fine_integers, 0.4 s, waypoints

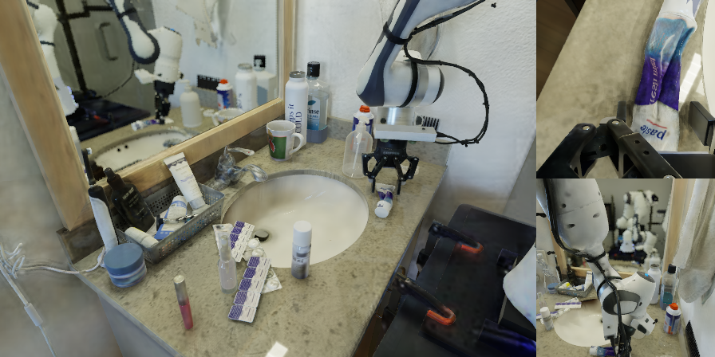R 360 -203 17, -15 27 -95, 87 49 1, 60. Camera 127 571 511, 54 -66 -52, -78 -63 -1
35960,-20315,1683,-14392,-24723,-2367,6027

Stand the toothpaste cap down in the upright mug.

35855,-20247,1702,-14387,-24711,-2361,5608
